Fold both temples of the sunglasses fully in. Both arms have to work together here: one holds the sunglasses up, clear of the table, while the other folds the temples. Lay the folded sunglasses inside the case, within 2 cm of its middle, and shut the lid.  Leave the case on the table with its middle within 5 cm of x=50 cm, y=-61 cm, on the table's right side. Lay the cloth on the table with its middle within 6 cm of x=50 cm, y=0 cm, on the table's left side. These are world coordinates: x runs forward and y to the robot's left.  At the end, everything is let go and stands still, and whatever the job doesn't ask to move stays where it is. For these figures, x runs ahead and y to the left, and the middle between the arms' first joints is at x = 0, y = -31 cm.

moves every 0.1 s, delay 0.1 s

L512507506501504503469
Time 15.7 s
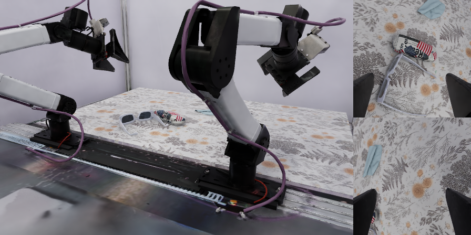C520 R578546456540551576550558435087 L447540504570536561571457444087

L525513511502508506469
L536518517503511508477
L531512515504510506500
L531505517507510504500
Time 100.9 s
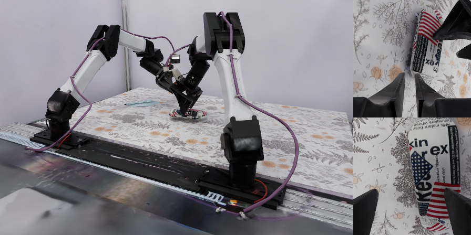C520 R505586510454587520534496594084 L497576546580547462499439421012

R500494504495499502500
R502497505494499502500
R502501504494499502500
R502504501493498502500
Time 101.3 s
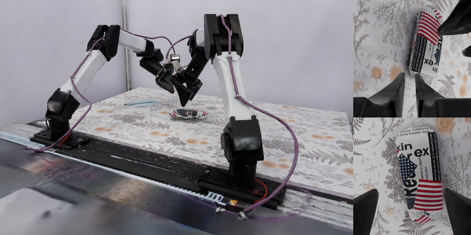C520 R505580515454586521535495594084 L497576546580547462499439421012

R500507500493498502500
R500508499494498502500
R499509498494498502500
R499508499494498502500
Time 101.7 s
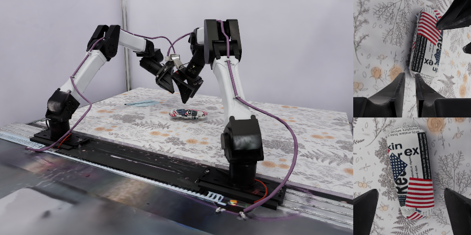C520 R506578517454587521535496594084 L497576546580547462499439421012

R499507502495498502500
R499508499495498502500
R499511495494499502500
R499512492494499502500
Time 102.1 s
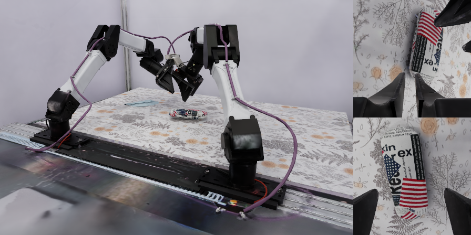C520 R507577520455587520534496594084 L497576546580547462499439421012

R498511494495499503500
R498511496496499503500
R498511496497499503500
R498510497497499502500
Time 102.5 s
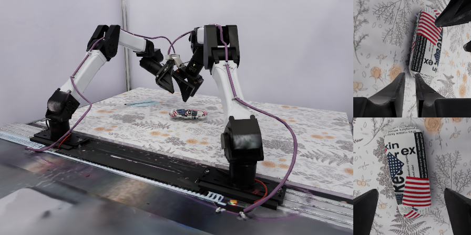C520 R507578519454587518534498594084 L497576546580547462499438421012

R498509497498499501500
R498508497
R499506498
R499503499
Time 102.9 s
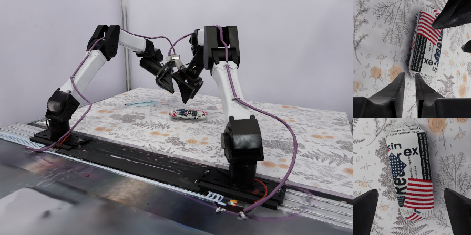C520 R506579518453587516534500594084 L497576546580547462499438421012

hold
hold
hold
hold
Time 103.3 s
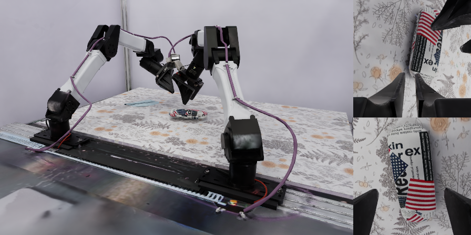C520 R506580518453587515533501594084 L497576546580547462499438421012

hold
hold
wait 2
R501511500499494499500
R502520501499490498500
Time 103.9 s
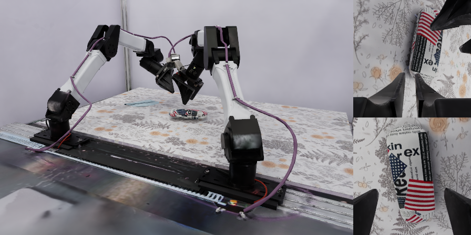C520 R506580518453587516533501594084 L497575546580547462499438421012

R503527500499487497500
R503527499498490497500
R502520498499493498500
R502512499500495499500
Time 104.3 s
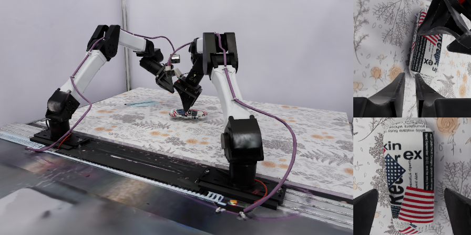C520 R507588518454588510524502597084 L497575546580547462499438421012

R501509499500497499500
R501510499
R501511500
R501512500
